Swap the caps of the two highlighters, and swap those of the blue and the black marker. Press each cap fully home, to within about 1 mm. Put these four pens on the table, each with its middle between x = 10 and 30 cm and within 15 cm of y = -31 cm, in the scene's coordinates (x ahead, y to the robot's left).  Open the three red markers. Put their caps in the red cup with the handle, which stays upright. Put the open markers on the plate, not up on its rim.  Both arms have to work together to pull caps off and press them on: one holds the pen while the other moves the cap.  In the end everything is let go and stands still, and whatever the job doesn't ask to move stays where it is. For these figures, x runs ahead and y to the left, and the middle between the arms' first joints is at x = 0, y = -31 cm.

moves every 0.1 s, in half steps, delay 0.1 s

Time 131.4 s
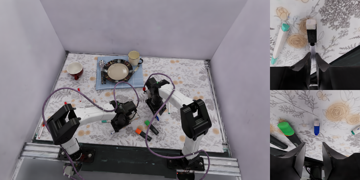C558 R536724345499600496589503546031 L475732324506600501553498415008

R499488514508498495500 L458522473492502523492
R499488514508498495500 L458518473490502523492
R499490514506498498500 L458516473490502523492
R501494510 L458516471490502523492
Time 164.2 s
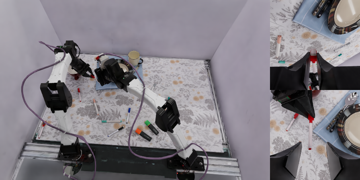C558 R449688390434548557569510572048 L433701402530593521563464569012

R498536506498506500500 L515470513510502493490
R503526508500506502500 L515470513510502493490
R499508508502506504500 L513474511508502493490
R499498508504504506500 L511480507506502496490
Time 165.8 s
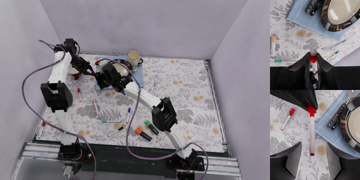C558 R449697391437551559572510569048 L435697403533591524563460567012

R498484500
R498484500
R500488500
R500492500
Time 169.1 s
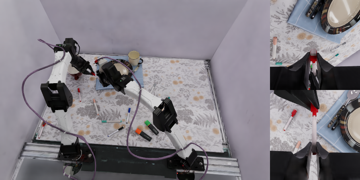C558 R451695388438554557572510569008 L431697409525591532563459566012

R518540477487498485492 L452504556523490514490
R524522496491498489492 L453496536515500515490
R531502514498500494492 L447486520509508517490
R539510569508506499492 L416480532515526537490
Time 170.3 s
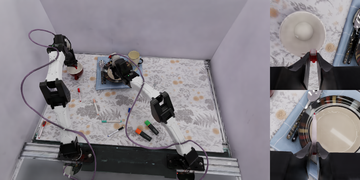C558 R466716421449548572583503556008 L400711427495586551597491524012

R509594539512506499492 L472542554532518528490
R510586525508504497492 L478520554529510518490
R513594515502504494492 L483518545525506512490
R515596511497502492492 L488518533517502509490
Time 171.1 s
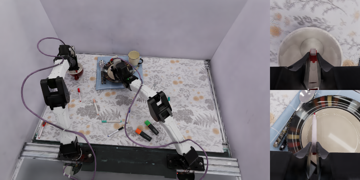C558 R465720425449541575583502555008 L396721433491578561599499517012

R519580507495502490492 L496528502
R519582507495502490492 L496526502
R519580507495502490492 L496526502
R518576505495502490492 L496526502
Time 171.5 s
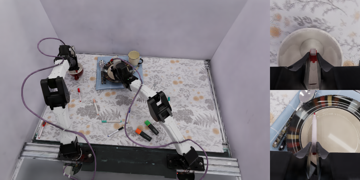C558 R465726425450543575583501555008 L396722433490578561599499517012

R516556503495502492492 L496522500
R508520503 L496512502
R506508502
R504508500 L500494504
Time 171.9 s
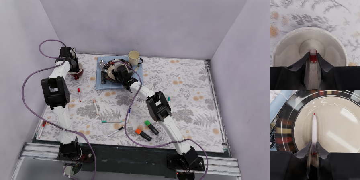C558 R466729426451544575583500555008 L396725433490579561599499517012

R504508498 L500494502
R504508498
R504508498
R504508498
R504508498
R504508498
R504508498
R504508498
R502506498
R502508498498500498514 L500498498500500500514
R502506498498500498513 L500496498500500500512
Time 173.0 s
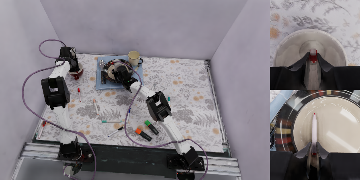C558 R467729426451543575584499555014 L396724434490578561599500517017

R502504498498500498512 L502496498500500500510
R502504498 L502494498
R504484494496500496500 L503474488498500500500
R507464491492500495500 L502454478494500498500
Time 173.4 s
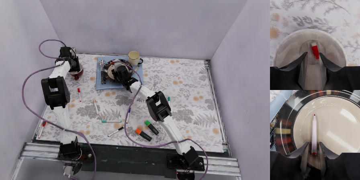C558 R467729426451543575584499555020 L396725434490578561599500517023

R498426476473496512500 L504398472498498500500
R489386461454492530500 L504342470502496500500
R473360442444488550528 L508332445510488501500
R458338427441484567528 L510346419514480503500
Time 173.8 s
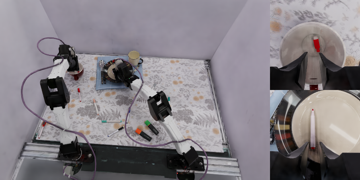C558 R469725424450554568584512553029 L396713431489580560598500517023

R453356405439482571519 L516424390514476501500
R450352394439482571500 L521500386514474499500
R451344405453484564500 L526570392510474497507
R454340419464486559500 L526600400508474497507
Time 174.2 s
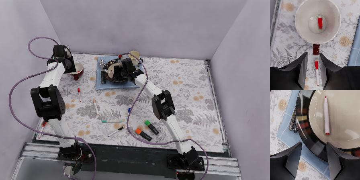C558 R467719412434559547575551541048 L399712406482580557596502528027

R461358441480488548500 L523588428510478499505
R468380452489488537500 L516566453514482501500
R472390470500490530500 L507532489518488501500
R473390482508490525500 L502516506518490501500
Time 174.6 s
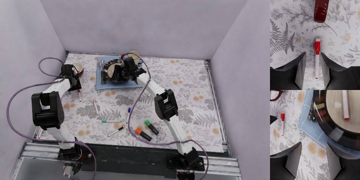C558 R466717406429559538570563533048 L402728393478582553594503534029

R473386490514490525500 L499496518516492501500
R473380494518490525500 L500486520514494501500
R474380496518490523500 L501484516512496499500
R474380496518492523500 L503488512508496499500
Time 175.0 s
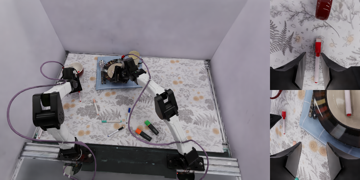C558 R465717405428558537569565532048 L402728394477580556594502535029

R478388498518492521500 L503490510508496499500
R480402500517494517500 L503490508506496500500
R486434501513496511500 L503490508506496500500
R490474501506498504500 L502492504
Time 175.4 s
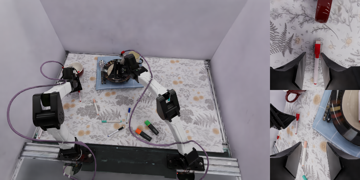C558 R463700405421547540561568541048 L402727395477579557593501537029

R496510500 L502494502
R500528498496500494500 L500496500
R502530500496502494500
R502530500494502494500
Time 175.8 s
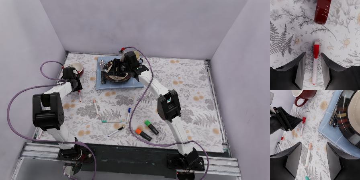C558 R463698406421546540560568542048 L402727396476578558593500537029

R502530500494502494500
R504528500494502494500
R502528502496502496500
R502528502
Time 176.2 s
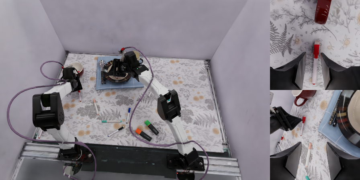C558 R463699405421547540561568541048 L402727395476578558593501537029

R502524502
R502518502
R502514502
R502512500
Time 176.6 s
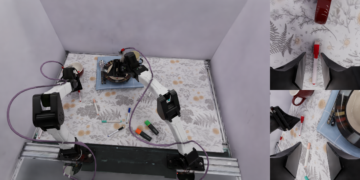C558 R463701406422548540562568540048 L402727395476578558593501537029

R502510500
R500506500
R498496502
R498492502
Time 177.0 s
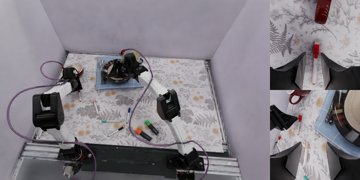C558 R463703405422549539563568539048 L402727395476578558593501537029

R498494502
R498494502
R498494500
R500496500
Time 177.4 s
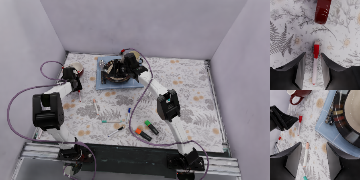C558 R463702406422548540562568540048 L402727395476578558593501537029

hold
L503506510500508500500
L505510518500514498500
L505520518500512498500
L505528516500510498500
L503538514500506498500
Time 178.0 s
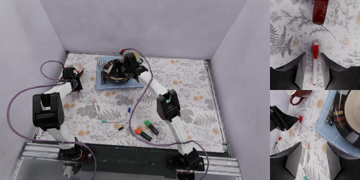C558 R463702406422548540562568540048 L402727396477577559594501534029

L501544510
L500544506
L500540504
L502530506
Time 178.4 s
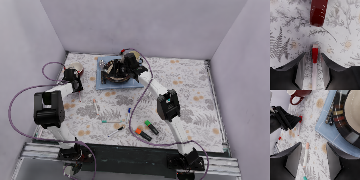C558 R463702406422548540562568539048 L403732397478577559594501534029

L500522506
L500518506
L500518504
L502520502
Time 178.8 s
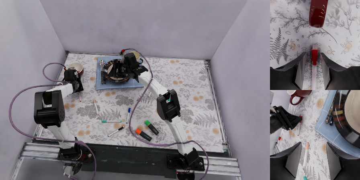C558 R463702406422548540562568539048 L403732398478577560594501534029

L502520502496504498500
L502518500
L500510500
L502508500
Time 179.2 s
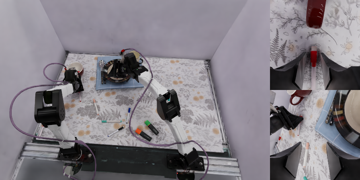C558 R463702406422548540562568539048 L403733398479577560595500532029

L502508498
L502508496
L502508496
L502508496
L502508496
L500508496
L500508496
L502508496
L502508494
L502508494
L500508494496500500470
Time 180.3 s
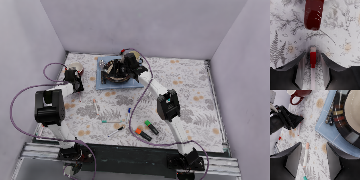C558 R463702406422548540562568539048 L403733399480577561595500531024

L502508494496500498470
L497508492496498500482
L497508490494498500490
L499508490494498500490
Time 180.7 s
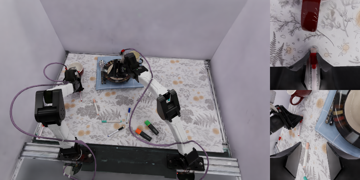C558 R463702406422548540562568539048 L404733399481576562595499531011

L499508490494498500490
L499490482492498501490
L500472476488498499490
L525438486491480485490
L550404500498464470490
L585392530511446457490
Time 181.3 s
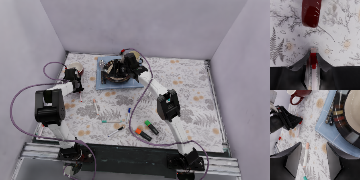C558 R463702406422548540562568539048 L405732396482583553593497536011

L613386558522436450490
L629404566526436448490
L631422566522436448490
L611446558519444456490
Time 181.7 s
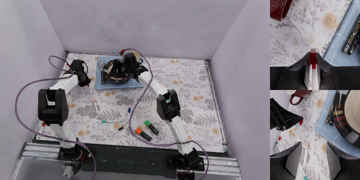C558 R463702406422548540562568539048 L425721405488582556579475555011

L592456551515452463490
R488504503 L559454540516462475490
R476508504 L537450535517472481490
R456526495 L516448529517480489490
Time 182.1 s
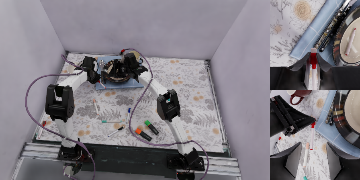C558 R462701406422547540561568540048 L438721409490584554564464568011

R439548485502500500500 L506450526516486495490
R442572474 L504452524516490497490
R456582475 L502452522516492499490
R475574486496504496500 L504452522516494499490
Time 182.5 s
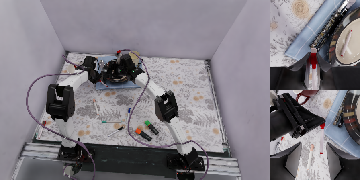C558 R454706400420548537560568541048 L438721410490584553561463570011

R490552501498506496500 L504452522514494499490
R493526509 L504454520514496499490
R495520510 L501460516512496499490
R495522508 L498474506508498499490
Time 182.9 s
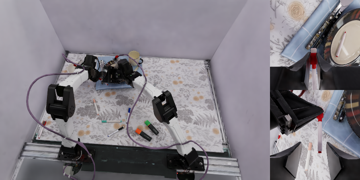C558 R454709400421548538561568540048 L439718412489582556560460570011

R496522506 L498478502506498500490
R496520506 L500480502
R496520506 L500484502
R496520506 L500494502
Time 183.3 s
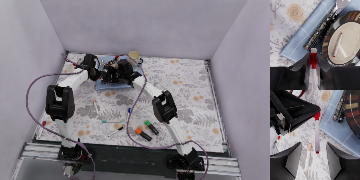C558 R454709400421548539561568540048 L438715412488580558559458569011

R496520504
R496520502
R496522500
R496520498
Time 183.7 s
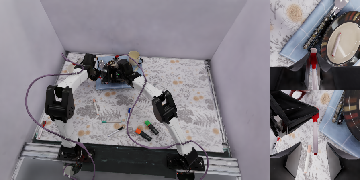C558 R454709401422548540562568540048 L438715412488580558559458569011

R498516498
R500508500
hold
R502494500
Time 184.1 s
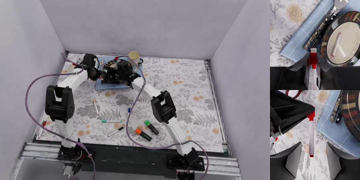C558 R453712400422549539562568539048 L438715413488580558559458569011

R500494500
R502494500
R502494500
R502494500
R500494500
R502494500
R502494500
R502496500
R502490500500500500487
R504484498500500500487
R504484498500500500482
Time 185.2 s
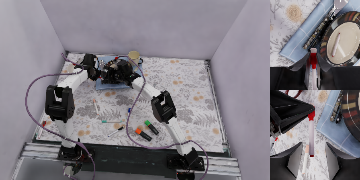C558 R453712400422549539562568539036 L438715413488580559559458569011

R504484498500500500491
R504484498500500500494
R504484498
R504484500
